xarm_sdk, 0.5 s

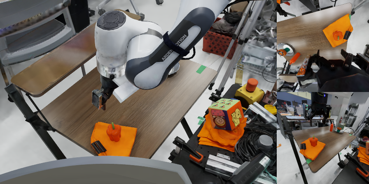R 567 204 139, 16 -12 -98, 9 99 -10, 88. Camera 57 712 865, 45 -56 -69, -78 -63 0
arm.set_servo_cartesian([567.1, 204.0, 139.2, -174.1, 9.6, 175.8])
arm.set_gripper_position(849)

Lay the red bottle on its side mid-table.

arm.set_servo_cartesian([615.4, 103.1, 143.6, -167.3, 32.5, 145.4])
